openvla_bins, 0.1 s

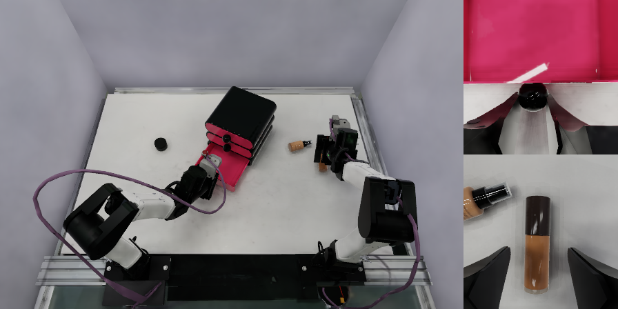R 353 -3 1054, 6 -32 95, 100 5 -4, 60. L -78 103 1020, 39 -30 87, 87 43 -25, 28. Camera 965, 0 -51 -86

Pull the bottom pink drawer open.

128 128 128 128 128 128 174 127 130 127 126 128 128 76
